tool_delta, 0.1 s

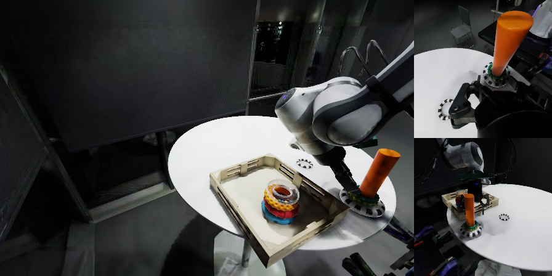R 428 373 379, 67 73 -15, -30 8 -95, 80. Camera 445, -2 48 88, 100 4 0

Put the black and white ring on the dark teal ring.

R475478477497502495501
